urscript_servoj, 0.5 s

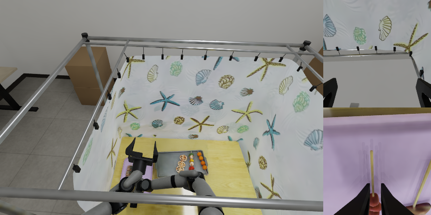R joints -50 -3 -99 -83 -50 8 -59, 292 187 22, 19 14 -97, -1 99 14, 12. L joints -147 88 -125 -149 -87 14 -45, 324 100 578, 99 -8 13, 7 99 10, 89. Camera -65 16 1212, 69 2 -72, 6 -100 2
servoj([-0.8677, -0.0611, -1.7201, -1.4524, -0.8777, 0.1422, -1.0283]) # right
rq_move(220) # right
servoj([-2.5722, 1.5288, -2.1849, -2.6051, -1.5268, 0.2381, -0.7922]) # left
rq_move(3) # left

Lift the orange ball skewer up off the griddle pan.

servoj([-1.1193, 0.1379, -1.6010, -1.6954, -0.7533, 0.0098, -1.1031]) # right
rq_move(199) # right
servoj([-2.6443, 1.4648, -1.9063, -2.5514, -1.3457, -0.1503, -0.7304]) # left
rq_move(18) # left
